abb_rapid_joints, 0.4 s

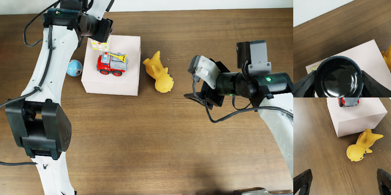R joints 6 81 68 -47 -37 -54, 327 -113 222, 33 65 -68, 92 -39 8, 76. L joints -8 121 117 -50 12 16, 538 144 204, 53 -28 -80, -46 -89 1, 53. Camera 21 36 895, 37 -3 -93, -4 -100 1
T_ROB_R: MoveAbsJ [5.6,81.3,68.1,-46.9,-37.4,-54.4], vmax, fine, tool0;
T_ROB_R: g_MoveTo 75.5;
T_ROB_L: MoveAbsJ [-8.2,121.5,116.8,-50.0,11.7,16.1], vmax, fine, tool0;
T_ROB_L: g_MoveTo 53.1;

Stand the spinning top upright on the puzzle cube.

T_ROB_R: g_MoveTo 76.3;
T_ROB_L: MoveAbsJ [-7.3,123.1,115.0,-49.2,9.6,15.1], vmax, fine, tool0;
T_ROB_L: g_MoveTo 75.3;
